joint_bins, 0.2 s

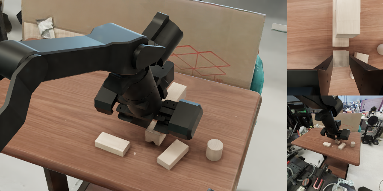R joints -11 138 114 -45 0 -9, 541 -101 41, 35 -7 -93, -4 -100 6, 27. Camera 24 -326 615, 68 32 -66, 43 -90 0

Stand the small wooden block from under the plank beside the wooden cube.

128 128 127 129 128 128 67
